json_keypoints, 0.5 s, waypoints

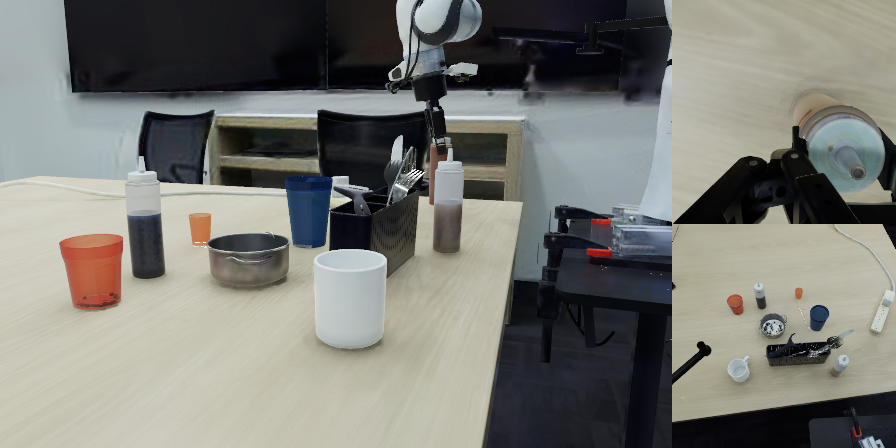R 470 -173 143, -20 -7 -98, -37 93 1, 41. Camera 144 1145 257, 40 -89 -21, -91 -41 0
{"arm": {"points": [494.7, -164.2, 260.5, 481.5, -201.3, 143.1, 458.8, -144.6, 143.6]}}

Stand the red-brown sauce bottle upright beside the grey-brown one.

{"arm": {"points": [440.0, -1.7, 422.2, 420.5, -20.8, 304.8, 412.7, -1.3, 304.8]}}
